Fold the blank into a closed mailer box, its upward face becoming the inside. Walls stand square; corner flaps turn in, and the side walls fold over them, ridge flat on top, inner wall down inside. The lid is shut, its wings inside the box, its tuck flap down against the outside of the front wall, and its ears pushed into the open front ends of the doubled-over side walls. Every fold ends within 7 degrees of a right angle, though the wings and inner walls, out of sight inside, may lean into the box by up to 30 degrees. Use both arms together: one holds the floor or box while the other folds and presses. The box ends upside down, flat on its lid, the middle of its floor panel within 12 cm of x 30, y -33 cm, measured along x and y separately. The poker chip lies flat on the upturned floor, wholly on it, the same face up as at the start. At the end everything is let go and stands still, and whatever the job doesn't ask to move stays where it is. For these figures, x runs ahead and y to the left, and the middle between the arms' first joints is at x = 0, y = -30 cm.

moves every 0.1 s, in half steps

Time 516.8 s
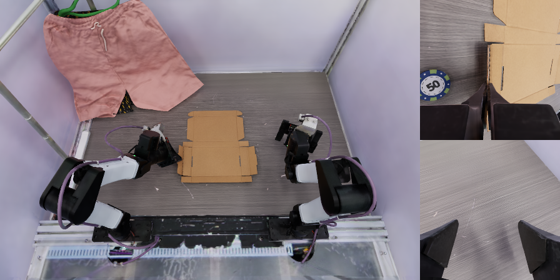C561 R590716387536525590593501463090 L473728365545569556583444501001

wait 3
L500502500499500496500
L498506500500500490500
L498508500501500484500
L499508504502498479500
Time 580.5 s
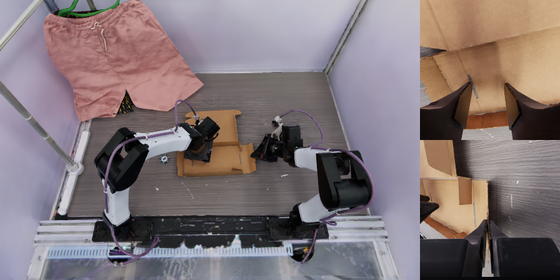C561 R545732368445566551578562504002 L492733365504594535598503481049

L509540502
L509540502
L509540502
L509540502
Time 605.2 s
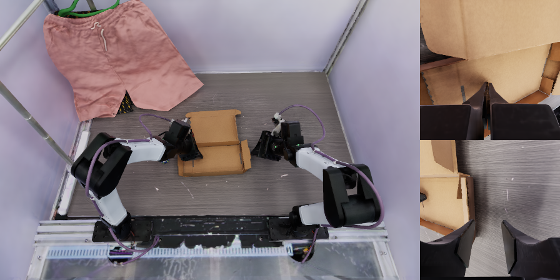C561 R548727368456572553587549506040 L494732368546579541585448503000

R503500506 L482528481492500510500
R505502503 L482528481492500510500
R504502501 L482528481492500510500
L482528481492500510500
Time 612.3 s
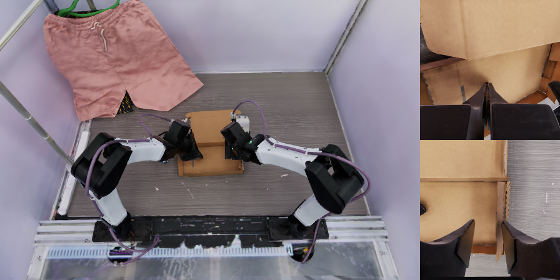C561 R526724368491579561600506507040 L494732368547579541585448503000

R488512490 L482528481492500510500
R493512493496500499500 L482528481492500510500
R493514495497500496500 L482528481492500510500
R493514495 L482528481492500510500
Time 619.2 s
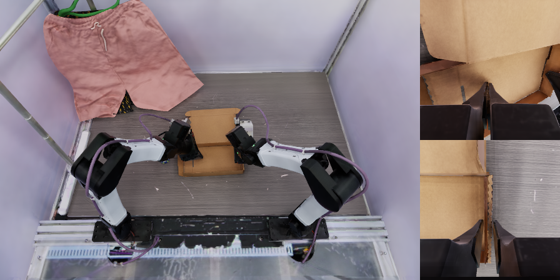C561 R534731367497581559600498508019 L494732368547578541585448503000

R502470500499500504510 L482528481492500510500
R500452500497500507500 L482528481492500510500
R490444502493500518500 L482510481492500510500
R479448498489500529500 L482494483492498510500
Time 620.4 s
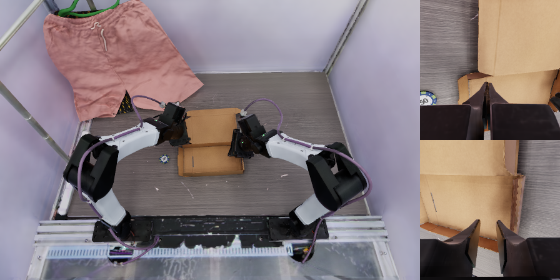C561 R524726367464582544592538505023 L480721381522584549595470508000

R486504493497494517500 L454486558501504528500
R495506493498496513500 L465492540500506522500
R498508492498496509500 L482484522500506512500
R500510492497498507500 L493476518503506506500
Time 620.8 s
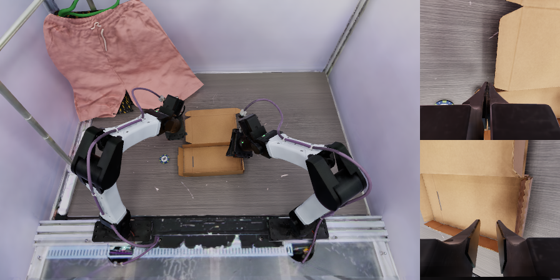C561 R523726366460581543591541506023 L475723386514588546598481508000

R500508492497498505500 L499472515505504503500
R499502496 L503474514506504501500
L503474514506502501500
L505474513506502499500
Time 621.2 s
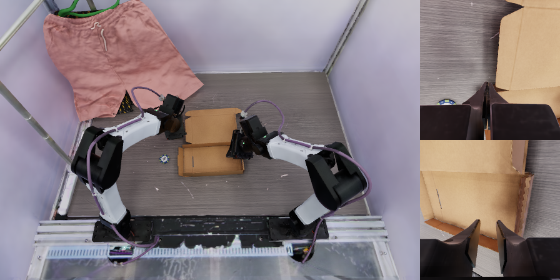C561 R523727366458581542590543506023 L475722386513588546598482507000

L505476513506502499500
L504482509
L501490504
L500494500
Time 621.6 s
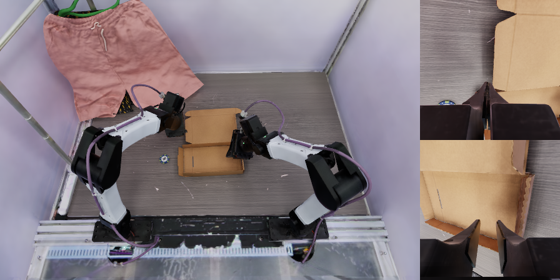C561 R523727366458581542590544506023 L475721387514587548598482506000

L500494500
L500494502
L500494502
L500494502
L500494502
L500494502
L500494502
L500494502
L500494502
L500496500
L502496500
hold
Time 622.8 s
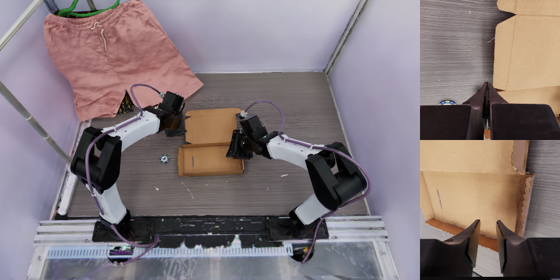C561 R523727366458581542590544506023 L475720388514587548598481506000

hold
hold
hold
R500512500500500500477
R500524500502500500477
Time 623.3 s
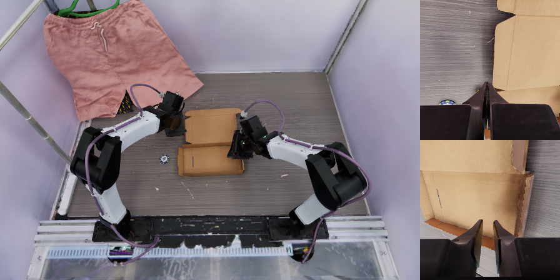C561 R523727365458581541590543506008 L475720388514587548598481506000

R500536500502500500486
R498540502
R495534507
R494524511505500503500
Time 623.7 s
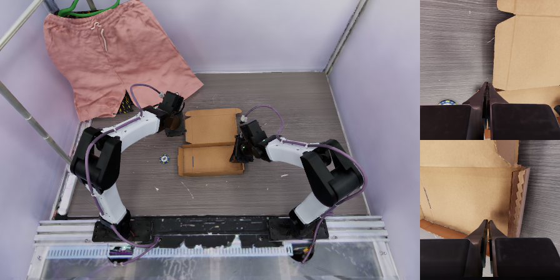C561 R524733364459582540590543505000 L475720388514587548598481506000

R493520514507500505500 L502514502
R493520514507500503500 L502528502
R494524511 L504540501
R496528509 L504556497
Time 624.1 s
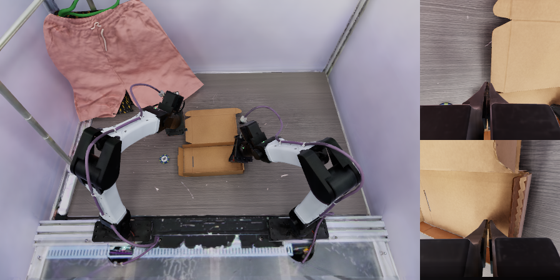C561 R523734365457580542589544506000 L476719389515585551598480505000

R499528504 L502570489
R502528502 L501578484493498505500
R506528497 L506568470492498512500
R507528495 L514554457493498516500
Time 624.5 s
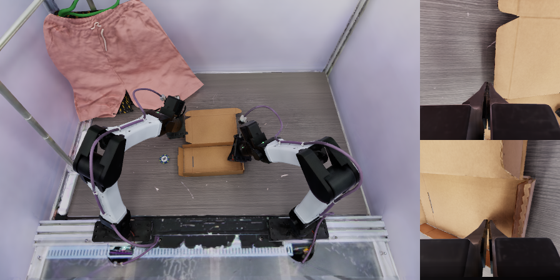C561 R522734366456579543589546507000 L476725388513585551598482505000

R507528495497500494500 L520542445494498520500
R507528495497500494500 L516540438492498522500
R507528495497500494500 L514536438491494518500
R507528495495500495500 L522532435490496510500
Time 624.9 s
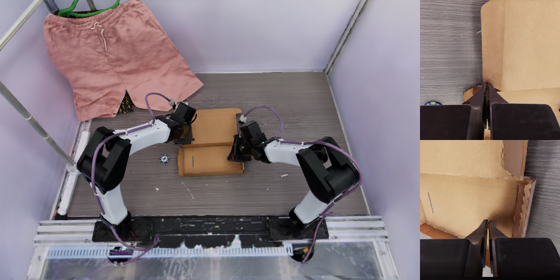C561 R522734366456579543589546508000 L482726382508585551599488503000

R509528494495500495500 L517530444489494508500
R509528494495500495500 L505528454491494508500
R509528494497500494500 L490522467491492506500
R509528494497500494500 L482518473493496505500
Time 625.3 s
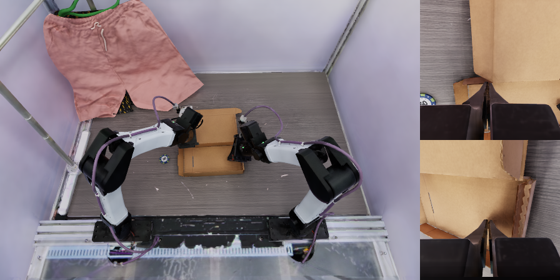C561 R522734366455578543588546508000 L484727379506586551599490505000

R509528494497500494500 L475510466491496504500
R509528494497500494500 L466502460491498504500
R509528494496502493500 L469486437493498504500
R509528494496502493500 L475480415493498504500
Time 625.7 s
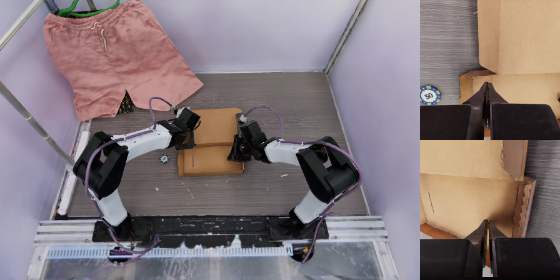C561 R522734366455578543588546508000 L482724376506586551599489505000

R509528494496500493500 L482488420491498504500
R509528494496502493500 L489496411491498506500
R509528494496502493500 L488504407489496508500
R509528494496502493500 L482510389488496511500
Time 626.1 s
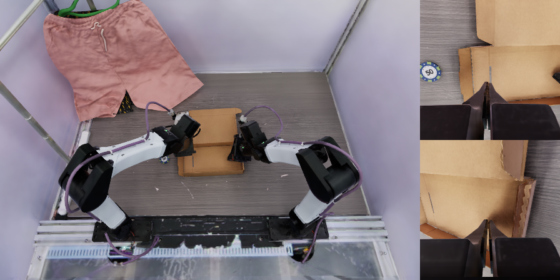C561 R522734366455578543588546508000 L483719365509585551599488503000

R509528494496502493500 L481510414490494510500
R509528494496502493500 L479514416492492510500
R509528494496502493500 L479524412492490512500
R509528494496502493500 L479532412492492512500
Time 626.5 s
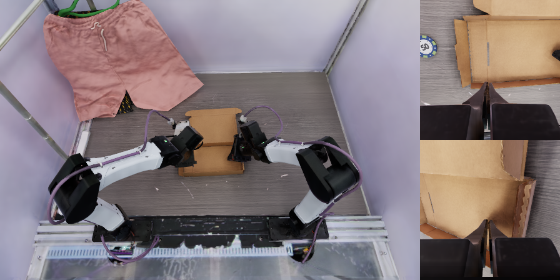C561 R522734366455578543588546508000 L485717353510586551599488502000

R509528494496502493500 L482536418492494512500
R509528494496502493500 L479538435494490509500
R509528494496502493500 L476558452494490511500
R509528494496502493500 L476574462494492511500
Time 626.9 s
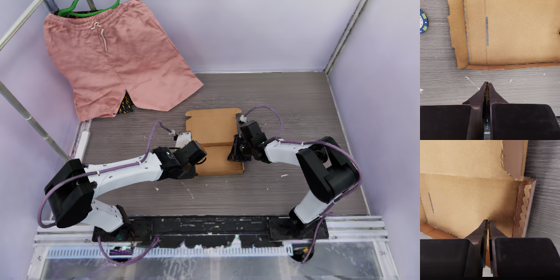C561 R522734366455578543588546508000 L485720344509587549599488503000

R509528494496502493500 L476572480496492511500
R509528494496502493500 L483566495498494509500
R509528494496502493500 L487554507500496508500
R509528494496502493500 L486546513499496506500
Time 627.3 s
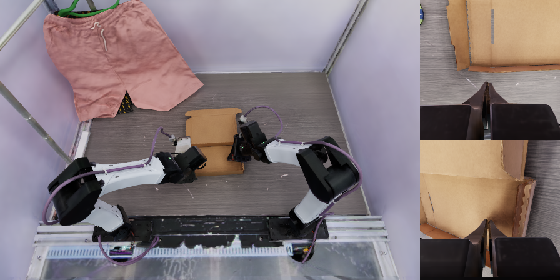C561 R522734366455578543588546508000 L485725344508587549599488504000

R509528494496502493500 L483536526500496508500
R509528494496502493500 L480532532498498509500
R509528494496502493500 L477530529496500511500
R509528494496502493500 L489526525496502509500
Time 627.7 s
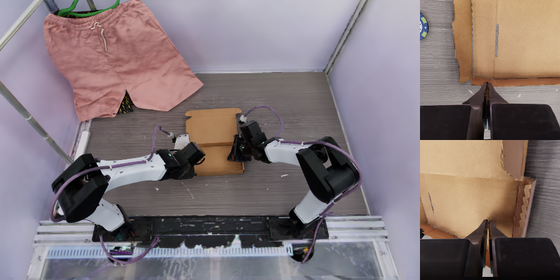C561 R522734366455578543588546508000 L483727349506586550599489507000

R509528494496502493500 L500520518495504507500
R511528494496502493500 L508516519495504505500
R511528494496502493500 L510512518497504505500
R509528494496502493500 L507512515497502505500
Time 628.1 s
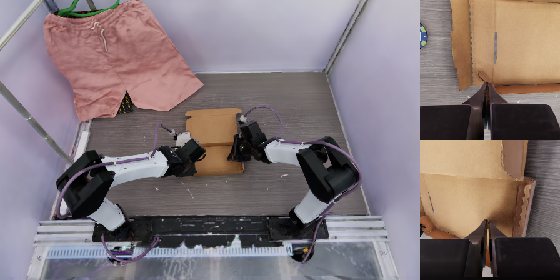C561 R522734366455578543588546508000 L484728351505586550599490506000

R509528494496502493500 L507514513497502505500
R509528494496502493500 L509514513495502505500
R509528494496502493500 L511514514495502505500
R509528494496502493500 L508514509495502505500
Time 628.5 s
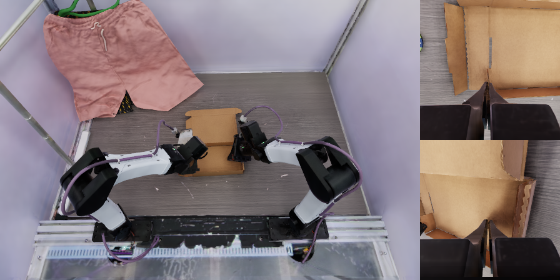C561 R522734366455578543588546508000 L486728353505586550599490506000

R509528494496502493500 L501516504495502505500
R509528494496502493500 L496516499495502505500
R509528494496502493500 L496516499495502505500
R509528494496502493500 L496516499495502505500
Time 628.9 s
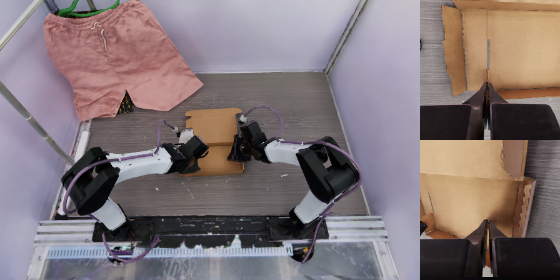C561 R522734366455578543588546508000 L486728354506586550599490506000

R509528494496502493500 L496516499495502505500
R509528494496502493500 L496516499495500505500
R511528494496502493500 L495516497
R511528494496502493500 L495514497
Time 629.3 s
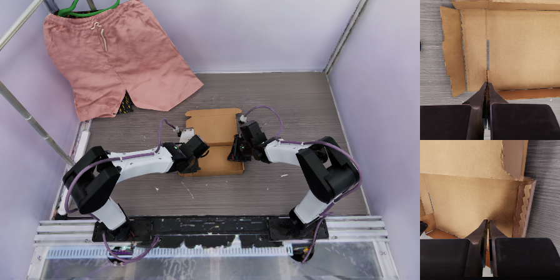C561 R522734366455578543588546508000 L486728354505587549599491505000

R511528494496502493500 L495514497
R509528494496502493500 L495514497
R509532494496502493500 L495510497498498502514
R509536494496502493500 L497508496498498502508
R509536494496502493500 L498498498498498502507
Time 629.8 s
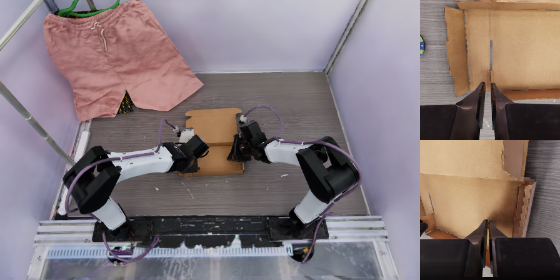C561 R521734366455578543588547508000 L485728354504587549600493505008

R511536494496502493500 L506486499
R511536492495502493500 L502472500
R513536491495502493500 L496458501
R512536489494502491500 L478464512
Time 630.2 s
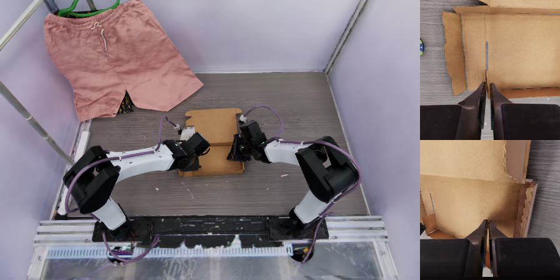C561 R521734367454578544588547508000 L486725355504587549600492505007

R512536489494502491500 L458472525
R512536489494502491500 L444484536
R512536489494502491500 L446492535498502502500
R512536489494502491500 L465496519
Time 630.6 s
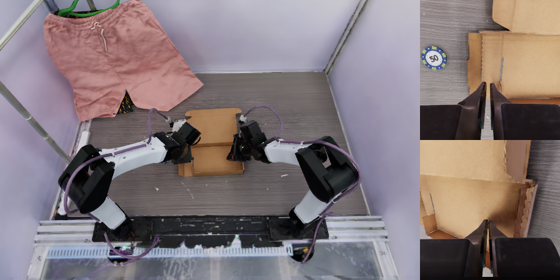C561 R521734367454578544588547508000 L479724362502588548599493509007

R512536489494502491500 L480508512499508504500
R512536489494502491500 L487516507500508508500
R512536489494502491500 L487522509500504508500
R514536489494502491500 L487528505500502510500
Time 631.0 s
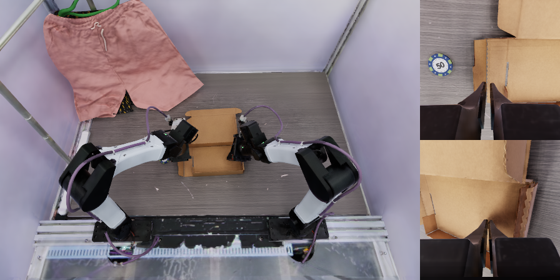C561 R521734367454578544588547508000 L477725363501588547600496506007

R514536489494502491500 L487526505500502510500
R512536489494502491500 L486522503502500510500
R512536489494502491500 L484522501502500510500
R512536489494502491500 L482522500502498510500
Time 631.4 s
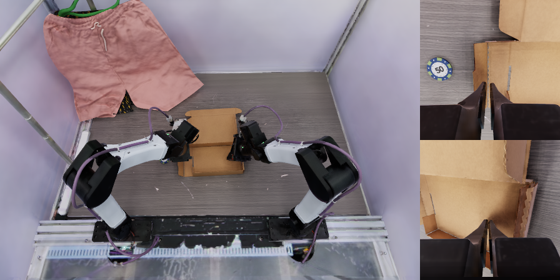C561 R521734367454578544588547508000 L477727364500588547600498505007

R512536489494502491500 L479522498502498510500
R512536489494502491500 L478524494500498510500
R512536489494502491500 L478522492500498510500
R512536489494502491500 L478520490500498508500
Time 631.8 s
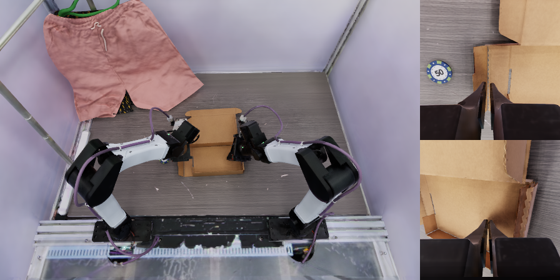C561 R521734367454577544588547508000 L477728365499588548600499505007

R512536489494502491500 L480518490500498508500
R514536489494502491500 L480518490500498508500
R512536489494502491500 L480516490500498508500
R512536489494502491500 L480516490498498509500
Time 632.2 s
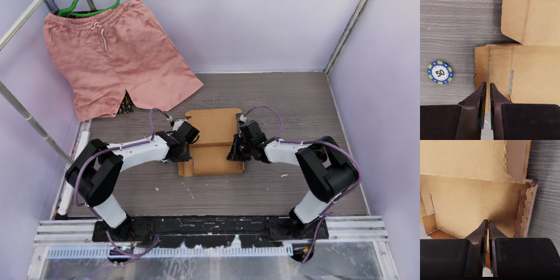C561 R521734367454577544588547508000 L476729365498588548600500505007

R512536489494502491500 L484514489497498507500
R512536489494502491500 L489508494
R512536489494502491500 L493504495
R512536489494502491500 L495502497
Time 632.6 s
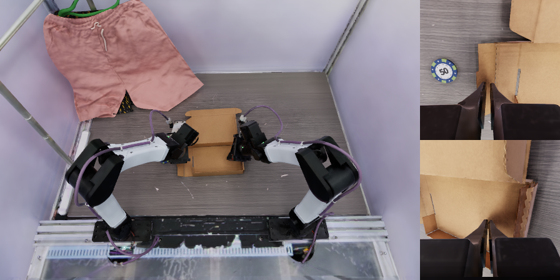C561 R521734367454577544588547508000 L474731364495588548600502506007

R512536489494502491500
R512536489494502491500
R514536489494502491500
R514536489494502491500 L496498501500500498494
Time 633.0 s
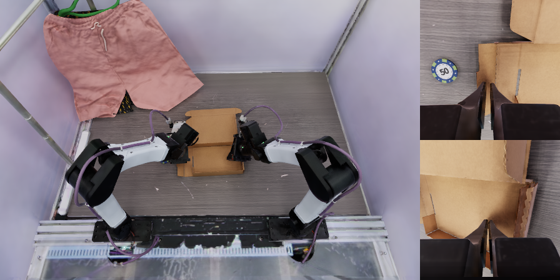C561 R521734367454577544588547508000 L474731364495588548600502506005

R512536489494502491500 L494496501500502498494
R512536489494502491500 L496478511501502494500
R512536489494502491500 L500458522502502487500
R512536489494502491500 L507440546502502481500
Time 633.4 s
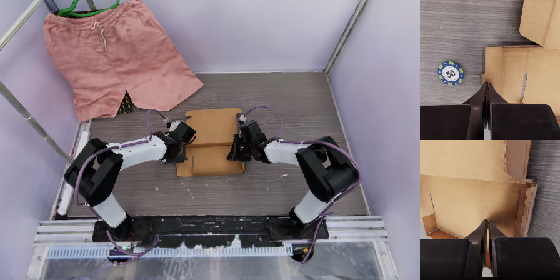C561 R521734367454577544588547508000 L471731365494588546600503508000

R512536489494502491500 L514420569503504475500
R512536489494502491500 L524424593507506472500
R512536489494502491500 L528440600507508472500
R514536489494502491500 L526470570502510479500
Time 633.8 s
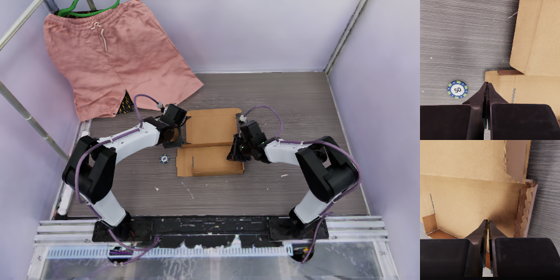C561 R521734367454577544588547508000 L470722378501587549599493511000

R514536489494502491500 L526490562499510484500
R512536489494502491500 L529490564501510484500
R512536489494502491500 L532494561506510480500
R512536489494502491500 L530502551508508480500
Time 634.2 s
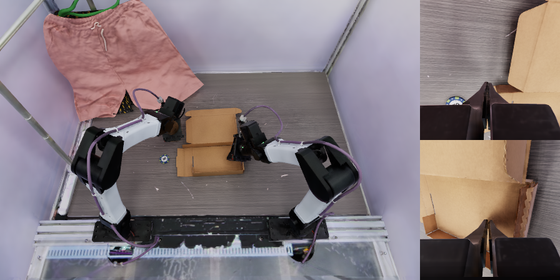C561 R521734367454577544588547508000 L470725385505589546599490510000

R512536489494502491500 L531514531509508482500
R512536489494502491500 L533524522507508484500
R512536489494502491500 L529528511506506487500
R512536489494502491500 L525526503504506487500
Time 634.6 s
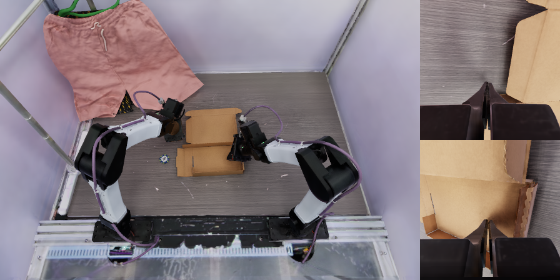C561 R521734367454577544588547508000 L471730387508588547599487509000

R514536489494502491500 L528514499504506489500
R512536489494502491500 L534502495506504491500
R512536489494502491500 L537496491505504493500
R512536489494502491500 L537494482503504495500
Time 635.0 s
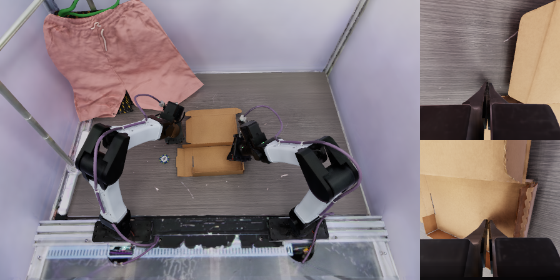C561 R521734367454577544588547508000 L472732385509588547599486508000

R512536489494502491500 L539492478504502499500
R512536489494502491500 L536490477503500504500
R512536489494502491500 L531488473503498506500
R512536489494502491500 L527486472502498508500
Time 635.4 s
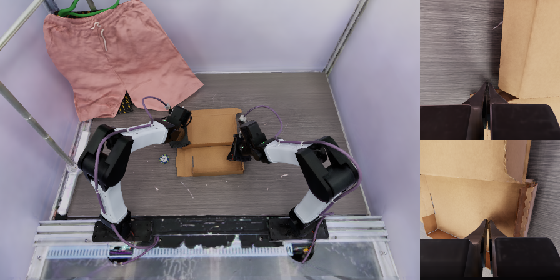C561 R521734367454577544588547508000 L476733382506588548599490506000

R514536489494502491500 L526486475501498506500
R514536489494502491500 L529486470
R512536489494502491500 L529488470
R512536489494502491500 L530488468495500495500
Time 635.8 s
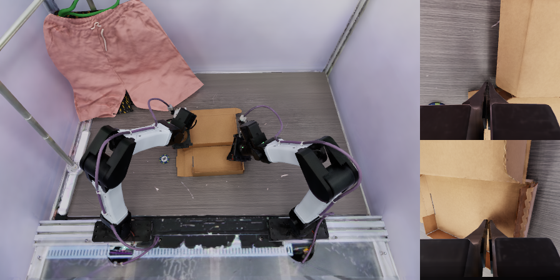C561 R521734367454577544588547508000 L477732381500586551600495507000

R514536489494502491500 L535488469495502493500
R514536489494502491500 L536488466495502493500
R512536489494502491500 L533488471494502491500
R512536489494502491500 L533488471494502491500
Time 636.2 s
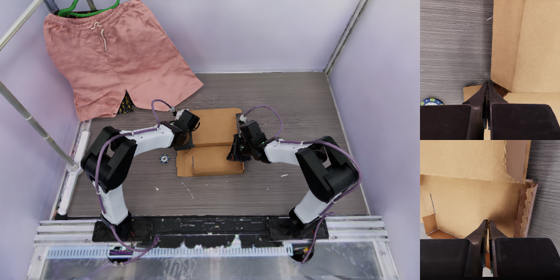C561 R521734367454577544588547508000 L478732380500586551600496508000

R512536489494502491500 L535488473494502491500
R512536489494502491500 L535488473494504491500
R514536489494502491500 L534488475494504491500
R514536489494502491500 L530488478494504491500
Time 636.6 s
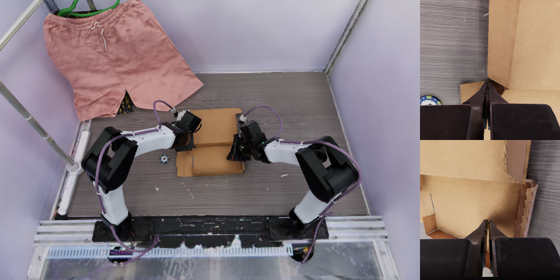C561 R521734367454577544588547508000 L480732379499586551600496508000

R512536489494502491500 L527488480494502491500
R512536489494502491500 L527488480494504491500
R512536489494502491500 L527488480494504491500
R512536489494502491500 L525488483494504491500
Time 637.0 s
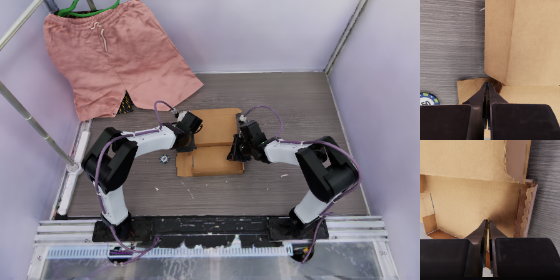C561 R521734367454577544588547508000 L481732377501587549600495507000

R512536489494502491500 L518488490496502493500
R512536489494502491500 L510488500
R512536489494502491500 L506488509
R514536489494502491500 L504488511
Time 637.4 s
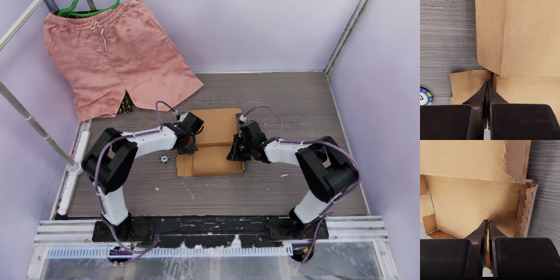C561 R521734367454577544588547508000 L483732374504589545600493506000

R514536489494502491500 L503488516506498499500
R512536489494502491500 L501488516508498498500
R512536489494502491500 L501490516508498498500
R512536489494502491500 L498494513506498501500
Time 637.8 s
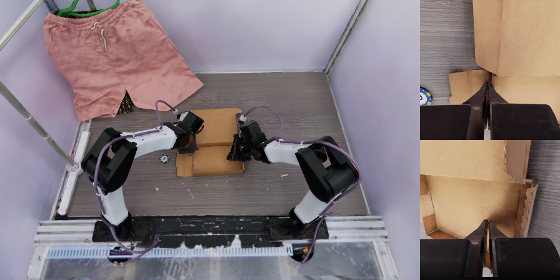C561 R521734367454577544588547508000 L483731374504589546599492506000

R512536489494502491500 L498496511
R512536489494502491500 L498498511
R514536489494502491500 L498498509
R512536489494502491500 L499498506
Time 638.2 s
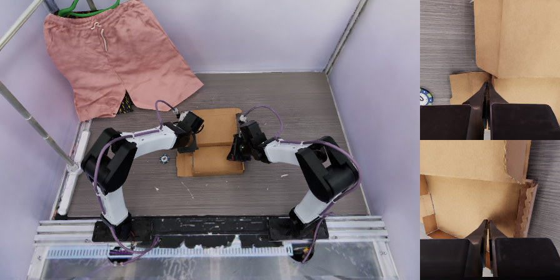C561 R521734367454577544588547508000 L483731375504588548599492507000

R512536489494502491500 L499500504
R512536489494502491500
R514536489494502491500
R512536489494502491500
R512536489494502491500
R512536489494502491500 L489494494499502496500
R512536489494502491500 L480488490500502490500
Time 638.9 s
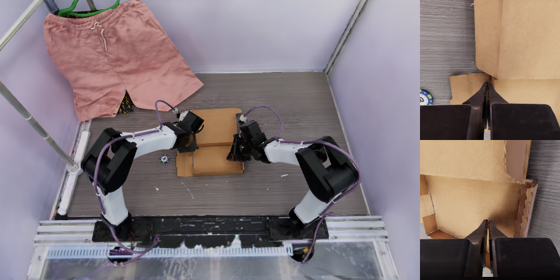C561 R521734367454577544588547508000 L483730376504587549599491507000

R514536489494502491500 L467478478503502473500
R512536489494502491500 L452478463504502456500
R512536489494502491500 L444490446503504440500
R512536489494502491500 L454496440504506426500
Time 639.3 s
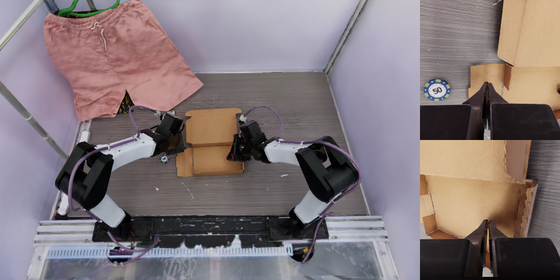C561 R521734367454577544588547508000 L474725372518583553595471511000

R512536489494502491500 L475502444506510425500
R514536489494502491500 L490504449508514427500
R514536489494502491500 L509500462509516441500
R512536489494502491500 L516496468506516450500
